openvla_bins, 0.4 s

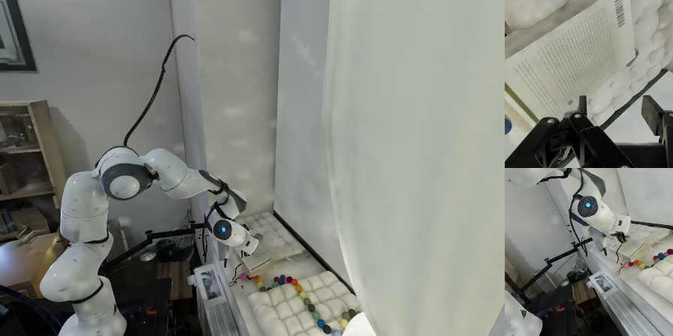R -8 359 1123, 29 41 87, -18 -86 47, 56. Camera 896, 0 -94 -34

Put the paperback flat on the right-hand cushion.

117 142 101 168 164 148 164
